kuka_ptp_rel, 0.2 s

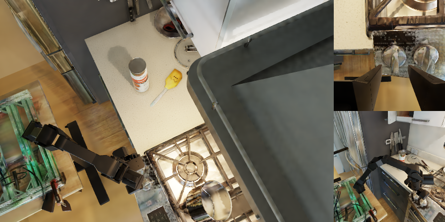R joints -61 126 108 -60 -15 -48, 272 -390 87, 32 -4 -95, -19 -98 -2, 38. Camera 289 -611 1466, 17 24 -95, 82 -57 0

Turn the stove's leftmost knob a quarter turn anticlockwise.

PTP_REL {A1 0.08, A2 0.67, A3 -0.45, A4 0.82, A5 -0.07, A6 -1.09}
